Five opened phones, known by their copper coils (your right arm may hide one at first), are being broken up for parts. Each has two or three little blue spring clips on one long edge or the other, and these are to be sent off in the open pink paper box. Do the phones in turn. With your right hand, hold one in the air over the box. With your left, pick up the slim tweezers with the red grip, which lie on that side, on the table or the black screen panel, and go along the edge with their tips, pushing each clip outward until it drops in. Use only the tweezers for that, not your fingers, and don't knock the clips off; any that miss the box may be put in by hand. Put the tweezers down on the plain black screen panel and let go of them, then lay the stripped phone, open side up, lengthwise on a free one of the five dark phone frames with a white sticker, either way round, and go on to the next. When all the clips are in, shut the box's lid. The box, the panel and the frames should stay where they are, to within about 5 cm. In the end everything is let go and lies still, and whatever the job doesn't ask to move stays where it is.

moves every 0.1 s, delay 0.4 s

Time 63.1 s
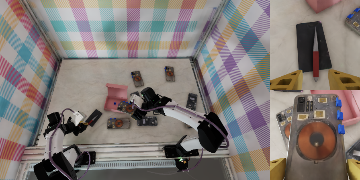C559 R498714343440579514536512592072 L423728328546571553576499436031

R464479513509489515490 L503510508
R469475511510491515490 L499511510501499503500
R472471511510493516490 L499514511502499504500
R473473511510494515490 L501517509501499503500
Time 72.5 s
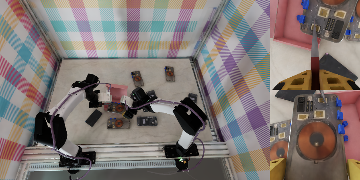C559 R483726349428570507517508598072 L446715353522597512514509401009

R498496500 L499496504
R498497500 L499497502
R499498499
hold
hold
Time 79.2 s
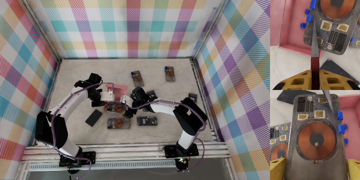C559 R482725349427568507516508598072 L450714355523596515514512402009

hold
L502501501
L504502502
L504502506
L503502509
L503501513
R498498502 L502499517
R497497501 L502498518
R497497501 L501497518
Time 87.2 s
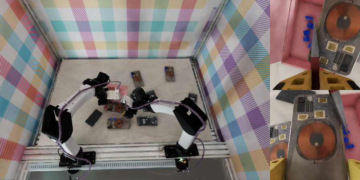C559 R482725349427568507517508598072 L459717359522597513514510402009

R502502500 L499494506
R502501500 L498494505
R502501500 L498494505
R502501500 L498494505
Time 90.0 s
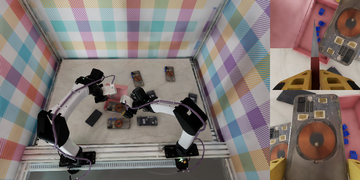C559 R482725349427568507516507598072 L452707358526594523535512407009

L483500489512476481492
L481503488512476481492
L480508487512479482492
L480511487512481483492
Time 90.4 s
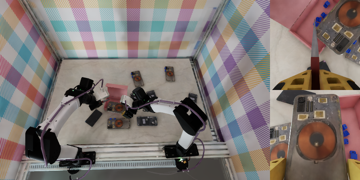C559 R482725349427568507516507598072 L444710351530590533559510420009

L484509490512484485492
L486511490511488488492
L487514490511491489492
L486518487510492490492
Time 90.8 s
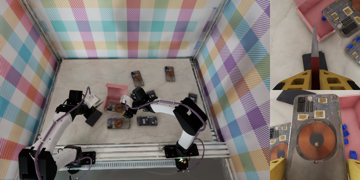C559 R482725349427568507516507598072 L435716343531584545578505438009

L491513491510495492492
L500515497510499495492
L506517503510501496492
L507520504510502497492
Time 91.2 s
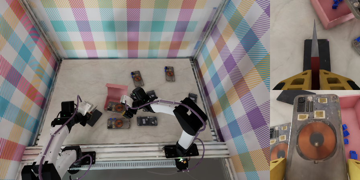C559 R482725349427568507516507598072 L427724336530579553587499451009

L506517505509501498492
L505512508510501498492
L504508510510501498492
L503506510509500498492
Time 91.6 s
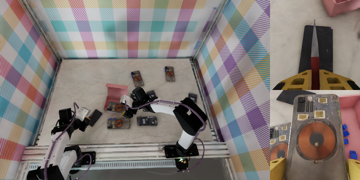C559 R482725349427568507516507598072 L426731332531578555589497455009

L504504510508501498492
L505502509508501498492
L504502508507500498492
L504503506507500498492
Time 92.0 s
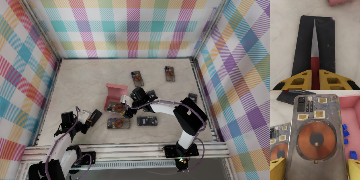C559 R482725349427568507516507598072 L426738332531577556589497454009

L504504506507500498492
L504502505506501498492
L504500503505501498492
L504500500504500498492
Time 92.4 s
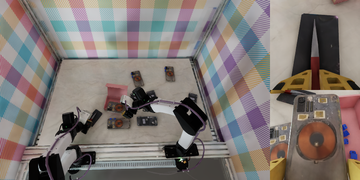C559 R482725349427568507516507598072 L426740333531576557589498455009

L505500500504500498492
L505500500504501498492
L504500499503500498492
L504500499502500498492
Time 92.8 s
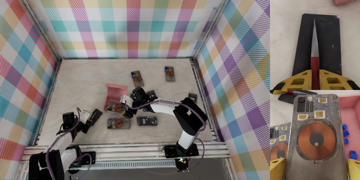C559 R482725349427568507516507598072 L426740334531575559589499454009

L503499499
L503500499
L503500499
L502499500
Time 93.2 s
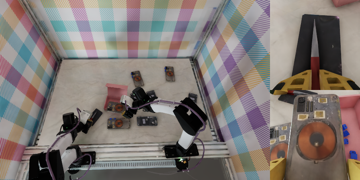C559 R482725349427568507516507598072 L426741334531574560589499455009

hold
hold
hold
L500499500500501500524
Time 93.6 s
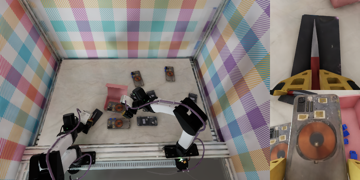C559 R482725349427568507516507598072 L427741334532573561589499455009

L500500500500501500524
L500500500500500501519
hold
hold
L498501500
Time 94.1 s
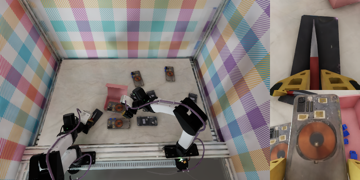C559 R482725349427568507516507598072 L428740334533572561589498454031

R502495499 L498501500
R504489498 L498501500
R513479496500502500490
R521470494500503500490 L498500500
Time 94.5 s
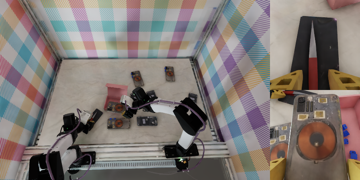C559 R482725349427568507516507598072 L428740334533572561589498454031

R533474495500509499490 L498496500
R544486495498513498490 L498491500500500500500
R552502496495517495490 L499486501
R557515497492520493490 L498482501
R556518499492520494490 L497478500502501500500
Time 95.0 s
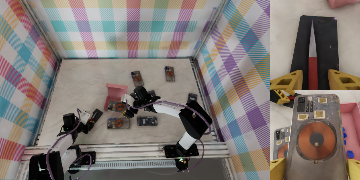C559 R485714348424565510517504598072 L428740334533573560589498454031

R555516500493520495490 L497478498
R554515503494521496490 L496479495
R552514504494520496490 L498480493500503498500
R551515505494520496490 L499480492500504498500
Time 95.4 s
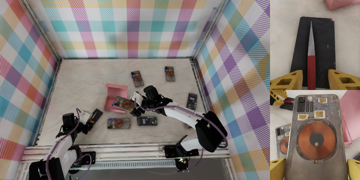C559 R499710348427565522532504594072 L428737333532572561589499454031

R551517507494520496490 L501485494500504498500
R551518507494520496490 L504490496500505498500
R550519507493519496490 L504493499500504498500
R550519508493519497490 L504493501501503498500
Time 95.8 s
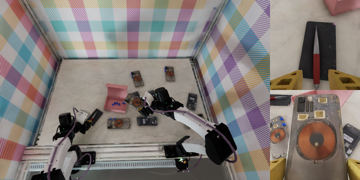C559 R514709351433565536550504586072 L425732332530572562590500456031

R549519509493519497490 L503491503502503498500
R547519509494518497490 L502490504503502498500
R545519509494518498490 L501492504503502499500
R545519509495518498490 L501495503
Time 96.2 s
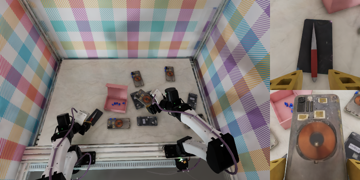C559 R527709355441566546564504577072 L425731330532574560589499454031

R543519508495518498490 L501498501
R544519508495518498490
R545519509495519499490
R543520509495519499490
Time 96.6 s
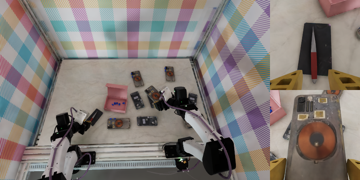C559 R542710361453568556579505561072 L426729330534572561588499453031

R543523509495519499490
R544524509495520499490
R542523508496519499490
R544523506497520499490
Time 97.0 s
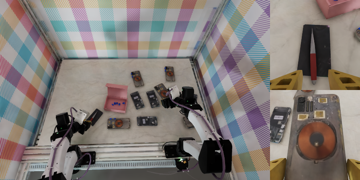C559 R554711364463568563588504548072 L426729331534572561588499452031

R545524504497521500490
R541524503497519500490
R543526501497520500490
R544527499498521500490
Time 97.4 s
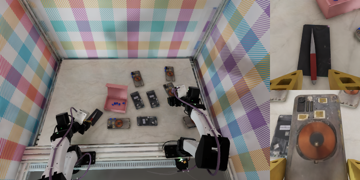C559 R566713368475570567595504531072 L426729331534572561588499452031

R540525497498520500490
R541526495498521499490
R542527494498522499490
R537525494498520499490
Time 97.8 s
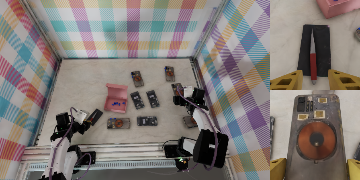C559 R580718369489571570599504511072 L426729331534572561588499452031

R535528493498520499490
R531527493499519499490
R529527493499518499490
R526524493499516499490
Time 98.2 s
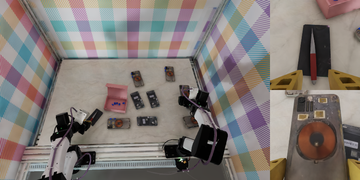C559 R589722368501572570600503495072 L426729331534572561588499452031

R520521494499513499490
R516521495500511499490
R512522494499509499490
R511522493499509500490
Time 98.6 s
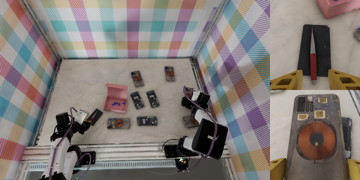C559 R597728367512573568598503480072 L426729331534572561588499452031

R510520493499508499490
R509519494499507499490
R508520493499506499490
R507520493499505500490
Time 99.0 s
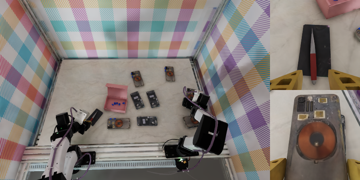C559 R599731367516572567597503475072 L426729331534572561588499452031

R506517492498505500490
R506514492498505500490
R506512493499505500490
R506512492498505500490
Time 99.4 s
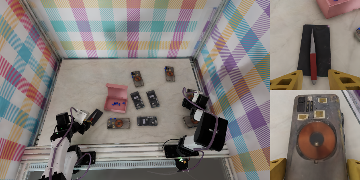C559 R600733368517572568596502473072 L426729331534572561588499452031

R506512492498505500490
R505512492498504500490
R504508494498503500490
R503503498
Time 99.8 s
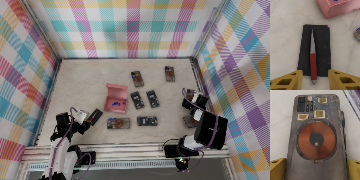C559 R600734368517571568596503473072 L426729331534572561588499452031

hold
hold
hold
hold
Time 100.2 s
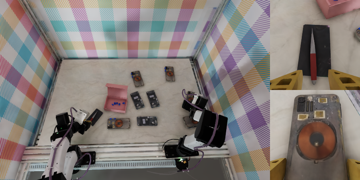C559 R601737366520573565595502469072 L426729331534572561588499452031

hold
R499500500500500500521
R499500500500500500521
R499500500500500500517
R498504497
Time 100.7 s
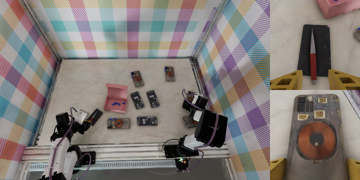C559 R602737366520573566595502469072 L426729331534572561588499452031

R498505496
R498505496
R498499496
R498494496
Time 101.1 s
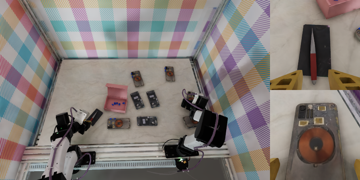C559 R602736367521571567595502469092 L426729331534572561588499452031

R498482496
R499467499
R499454511500498500500
R497450518498497500500
R488469525496496501500
R479488528494496502500
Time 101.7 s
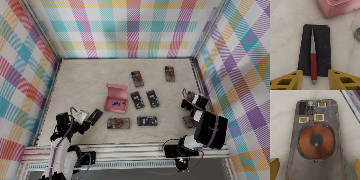C559 R602732367521572567595502469092 L426729331534572561588499452031

R473505529493495503500
R475513530493496503500
R477508532495497501500
R477502536497496500500
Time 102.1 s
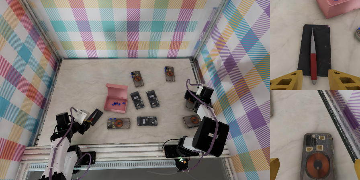C559 R601716377520567571596501472092 L426729331534572561588499452031

R484499525
R484501525498497500500
R482504525498497500500
R476506534498495500500
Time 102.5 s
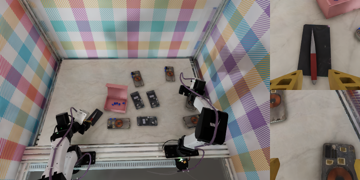C559 R594719386515571568597502476092 L426729331534572561588499452031

R481505524498496500500
R482505525498496500500
R482505528498495500500
R476506537498494500500
